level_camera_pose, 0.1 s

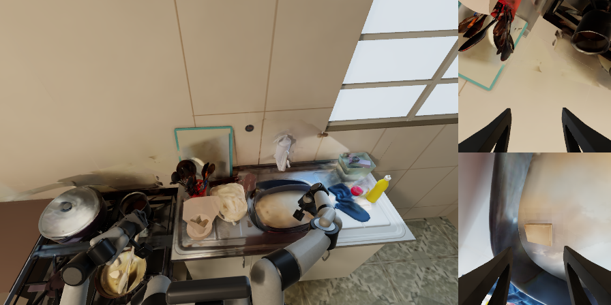R 409 1053 596, 29 96 -3, -62 21 76, 46. L -339 713 388, -4 63 78, -83 41 -37, 47. Camera 1221, -1 71 71, 100 2 0
R602763399529596497438521576046 L415678347496563578417541463047

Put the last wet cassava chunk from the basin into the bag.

R603764399529596498438520576047 L415678347496563578417541463048
